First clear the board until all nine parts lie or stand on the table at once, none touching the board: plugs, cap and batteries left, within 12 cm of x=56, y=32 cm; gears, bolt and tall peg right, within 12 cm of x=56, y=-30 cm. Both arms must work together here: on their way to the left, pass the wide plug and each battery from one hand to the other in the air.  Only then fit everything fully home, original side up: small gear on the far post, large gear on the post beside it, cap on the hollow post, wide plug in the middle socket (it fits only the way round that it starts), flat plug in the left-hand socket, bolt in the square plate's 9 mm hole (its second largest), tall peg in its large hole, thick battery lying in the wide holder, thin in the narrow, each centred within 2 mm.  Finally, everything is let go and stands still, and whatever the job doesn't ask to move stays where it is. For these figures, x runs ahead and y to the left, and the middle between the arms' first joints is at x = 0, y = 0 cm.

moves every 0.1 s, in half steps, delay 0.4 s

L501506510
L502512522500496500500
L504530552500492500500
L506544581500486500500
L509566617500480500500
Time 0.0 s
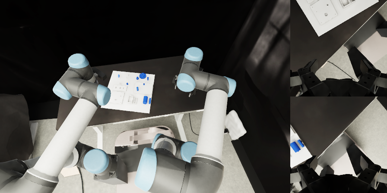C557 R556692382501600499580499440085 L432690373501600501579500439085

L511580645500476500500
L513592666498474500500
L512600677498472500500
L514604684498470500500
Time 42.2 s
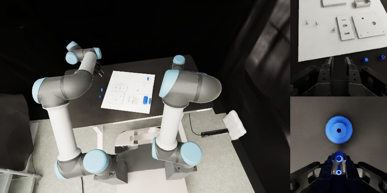C557 R556759440500600500599500487014 L410742460554582481467499406025

R500502502500500500513 L496502502
R500500500500500500513
R500500500500500500513 L500500500
R500500500500500500511
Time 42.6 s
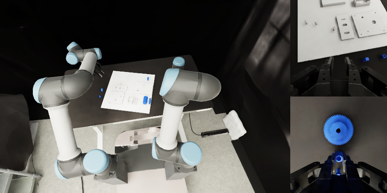C557 R556762441500600500599500487014 L410743461554582480466500406025

hold
hold
hold
hold
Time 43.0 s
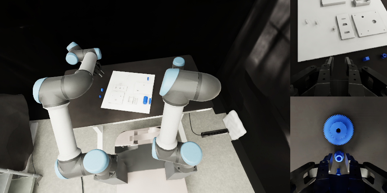C557 R556762440500600500599500487028 L410743461554582481466500406025

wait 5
R500486502
R500474502
R488448505504500500500
R477424510508500499500
R436416525522498498500
R399416540534498497500
R359430555546496496500
R331442563557496494500
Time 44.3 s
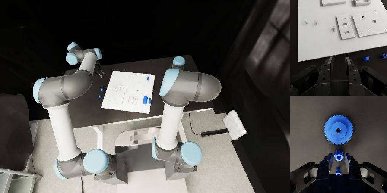C557 R555758441500600501599500487028 L410743461554582481466500406025

R314452568561496493500
R304458571565496493500
R304470569565496493500
R308482567563496495500
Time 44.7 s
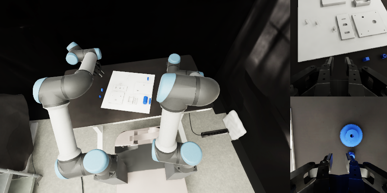C557 R543749446502599515599500488028 L410743461554582481466500406025

R339506554552496496500
R370528542540498497500
R414538527528498498500
R447542516516498499500
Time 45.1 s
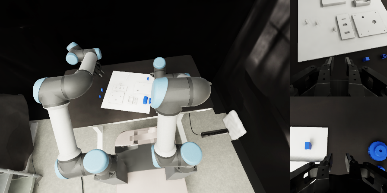C557 R520745455505591541599499490028 L410743461554582481466500406025

R471534508510500501500
R486526505
R492516501
R496512500
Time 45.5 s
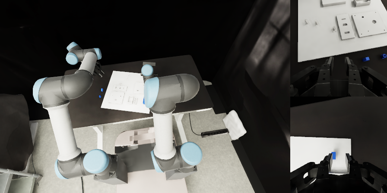C557 R506747460505584555600500491028 L410743461554582481466500406025

R498508500
R498506498
R498504498
R498504498
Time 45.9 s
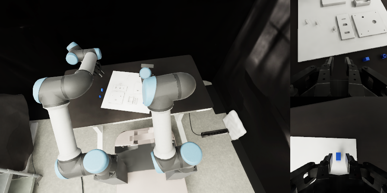C557 R504750461505582557600500491028 L410743461554582481466500406025

hold
hold
hold
hold
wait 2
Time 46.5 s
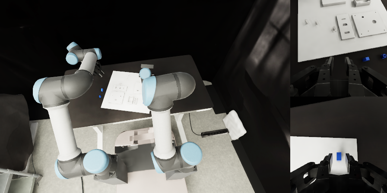C557 R503751461505582557600500491028 L410743461554582481466500406025

R500510500
R500520500
R500538500
R500552500498498498500
R502552500
R502548500
R500536500
R500526500
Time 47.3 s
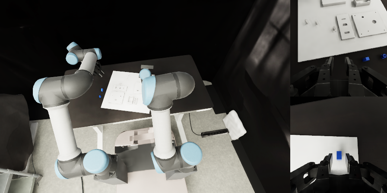C557 R503754460505582557600500491028 L410743461554582481466500406025

R500516500
R500508500
R500504500
hold
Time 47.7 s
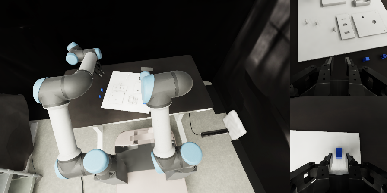C557 R503760460505582557600500491028 L410743461554582481466500406025

R500500500500500500472
R500498500500500500472
R500498500500500500472
hold
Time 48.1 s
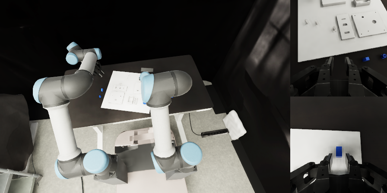C557 R503761460505582557600500491028 L410743461554582481466500406025

R500498500500500500483
R500498500500500500488
R500498500500500500488
R500498500500500500488
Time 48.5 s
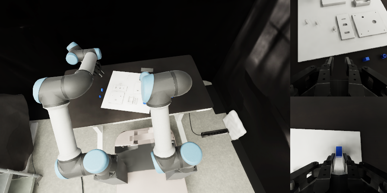C557 R503761460505582557600500491012 L410743461554582481466500406025

R500486500 L508502497
R500474500 L519502493
R486446495500486500490 L550504482
R471420488502474500490 L578506472
R438414475502444500490 L616508457
R409416463500420500490 L645508445
R383426451500398500490 L659510440
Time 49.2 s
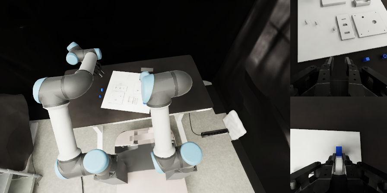C557 R503759460505582557600499492012 L411743460554582481466500406025

R368436444500384500490 L665510437
R360442439500376502490 L647508443
R356446437502372502490 L626508452
R358452437502374502490 L595506461
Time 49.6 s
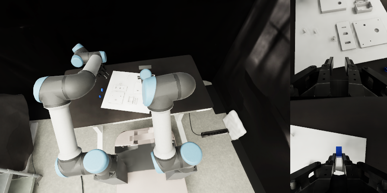C557 R495750457491582556599499516012 L425744455554582481466500406025

R362454439502376502490 L570504471
R380476449502392502490 L548502480
R397496456502408502490 L533500487
R428514470502436502490 L521500492
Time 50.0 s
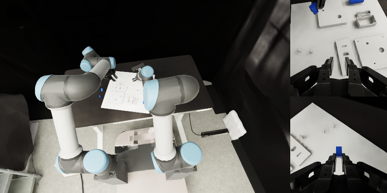C557 R478744449465583543577500564012 L442745449554582481466500406025

R453526480502458502490 L513500493
R473528490500476502490 L506500494
R486524497500488502490 L504500496
R492516499 L502500496
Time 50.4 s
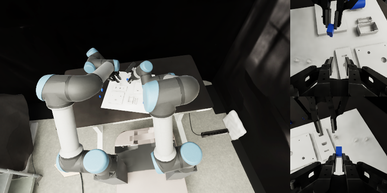C557 R464741443449583524543500590012 L447745447554582481466500406025

R496510502
R498506504
R498502504
R498502504
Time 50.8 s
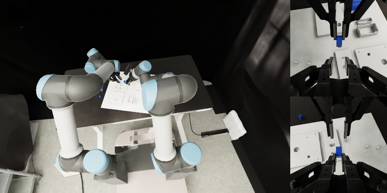C557 R461745441447582519534500594012 L448745447554582481466500406025

hold
hold
hold
hold
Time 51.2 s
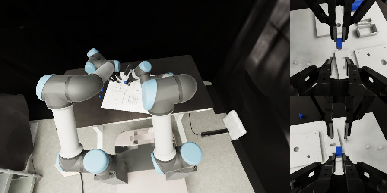C557 R461745442446582519533500594012 L448745446554582481466500406025

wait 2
L512500499
L524500496
L535500491
L543500487
L537500487
L531500488
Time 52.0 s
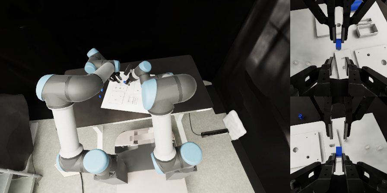C557 R461745442446582519533500594012 L449745446554582481466500406025

L521502492
L512502495
L508500497
L504500498
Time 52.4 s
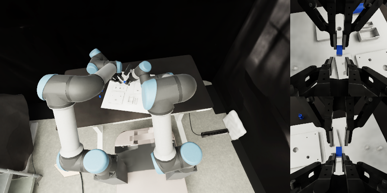C557 R461745442446582519533500594012 L453745445554582481466500406025

L502500498498498500475
L502500498498498500475
L502498498498498500475
hold
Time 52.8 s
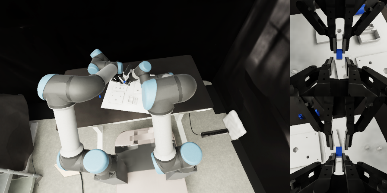C557 R461745442446582519533500594012 L455746445554582481466500406025

L500498498500500500483
L500500500500500500489
L500500500500500500489
L500500500500500500489
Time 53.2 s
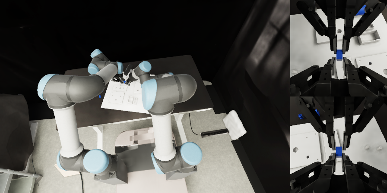C557 R461745442446582519533500594012 L455745445554582481467500406011

R500500500500500500514
R500498500500500500514
R500498500500500500514
R500498500500500500514
R500500500500500500511
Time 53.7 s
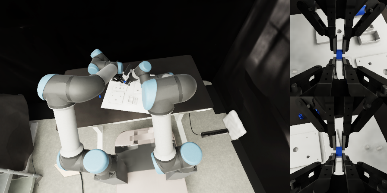C557 R461745442446582519533500594012 L455745445554582481467500406011

hold
hold
hold
R510498495 L488498505
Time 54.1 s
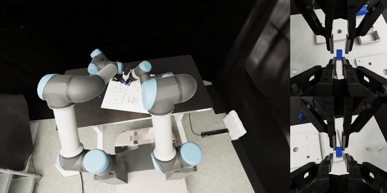C557 R461745442446582519533500594026 L455745444554582481467500406011

R523496492 L477496508
R548494478500510500500 L461486515
R569492465500518500500 L448476520
R580496446500546500500 L446458518
R588502429502570500500 L449444512
R593508415502596500505 L423452506500496500490
R596512403502612500505 L396464500500492500490
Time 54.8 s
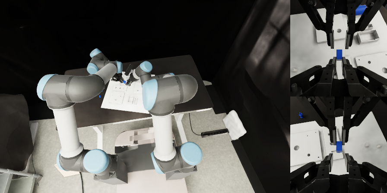C557 R464745440447582520535500594026 L452744445554582481467500406011

R600514395502622500508 L358490495502486500490
R601514391502628502508 L326512493502484500490
R601514389502628502507 L306528491502482500490
R599514389504628502506 L292540488502480500490
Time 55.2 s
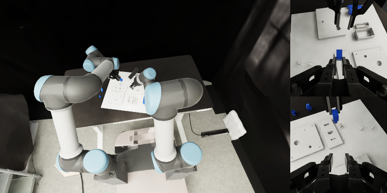C557 R474745433454583532557500582026 L446739446554582480467499406011

R588512402504612500505 L286548487500480500490
R577510414504598500500 L282554485500478502490
R559506434504574500500 L296570486500480502490
R544504451502554500500 L310584487500482502490
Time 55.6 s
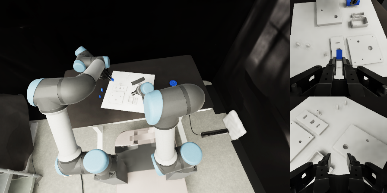C557 R487748418480583552593500536034 L425740445556582485474500404011

R531504468502536500500 L358596489500486500490
R520504477500524500500 L400604492500490500490
R513502487500514500500 L438592495
R507502492500508500500 L464578499
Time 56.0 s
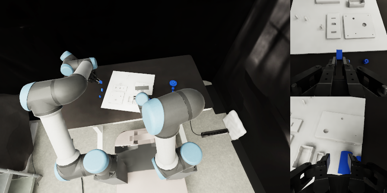C557 R495749409499582557600500501037 L403745444556582489481500402011

R504502496 L480558500
L488542499
L492530497
L494520498
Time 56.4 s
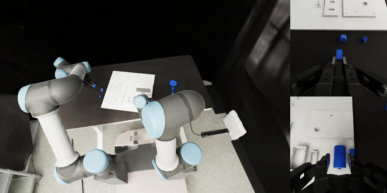C557 R498749406506582557599500489037 L389757443557582492486500401011

L494516498498500500514
L496512498498500500513
L496510498498500500513
L496506500500500500513
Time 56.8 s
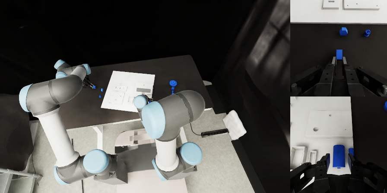C557 R498749406507582557599500488037 L388761443557582492486500401011

L496504500500500500513
hold
hold
hold
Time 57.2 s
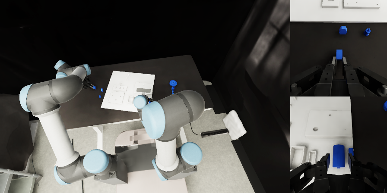C557 R498749406507582557599500488037 L388762443557582492486500401018

hold
hold
R500510500 L502486500
R500522500 L502474500
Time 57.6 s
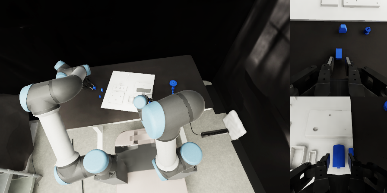C557 R498749406507582557599500488037 L387763443557582492486500401024

R500540498 L508448507
R500556498 L513422511500504500500
R500556498 L543402535500512500510
R500552498 L572390558500520500510
R500538498 L598390578502526500519
R500528500 L615392591502530500519
R500518500 L613412589502530500519
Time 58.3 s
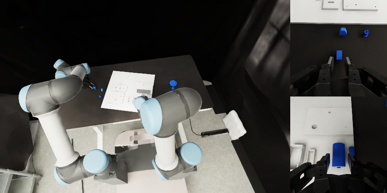C557 R498754406507582557599500488037 L388757444557582491485499401024

R500510500 L606436580500528500514
R500506500 L580468558500520500511
R500502500 L557494541500514500506
R500500500500502500463 L536508523500508500500
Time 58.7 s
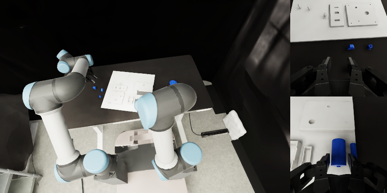C557 R498759406507582557599500488037 L399744453555582486475500403038

R500500500500502500463 L521514512
R500500500500502500463 L514512505
R500498500 L510508503
R500498500500500500469 L508506503
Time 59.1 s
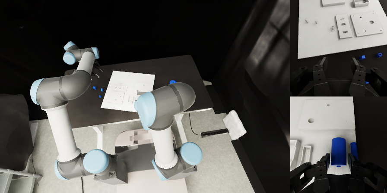C557 R498760406507582557599500488037 L408740460554582481467500406048

R500498500500500500469 L506504500
R500498500500500500469 L504502500
hold
hold
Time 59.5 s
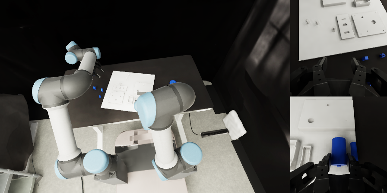C557 R498760406507582557599500487031 L409742461554582481466500406049

hold
hold
hold
R500486500 L512502495
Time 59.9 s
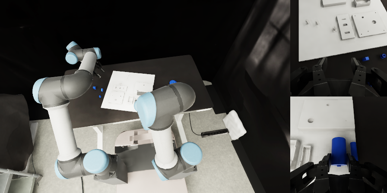C557 R498759406507582557599500487031 L410742461554582481466500406049

R500474500 L525502490
R487444513500486500490 L560504479
R474420526500472500490 L591504467
R444414556500442500490 L628504454
R420414580500416500490 L657506442
R398426602500394500490 L655504442
R385434615502380500490 L645504445
R378442621502372500490 L612502456
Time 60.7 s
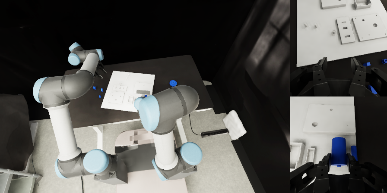C557 R496753408503582557600500495031 L417743458554582480466500406049

R374446625502368502490 L585500466
R376454621502368502490 L556498478
R380460619502372502490 L537496485
R400486603502390502490 L523494492
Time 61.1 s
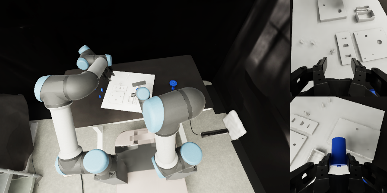C557 R483744420479583552592500538031 L436745452554582480466500406049

R417510586500408502490 L512494495
R443528560500436502490 L506492496
R465538537500458502490 L504492498
R480536521500478502490 L502492498
